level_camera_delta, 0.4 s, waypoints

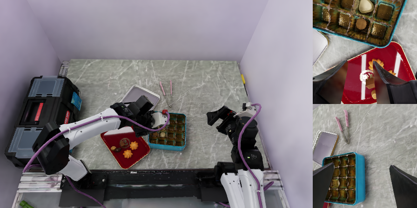R 288 763 398, -8 38 92, 86 49 -13, 89. L -26 855 379, 46 87 17, 16 10 -98, 43. Camera 979, 2 86 52, 100 -3 0

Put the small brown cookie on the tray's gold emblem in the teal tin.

R500500500 L395529471493444500499
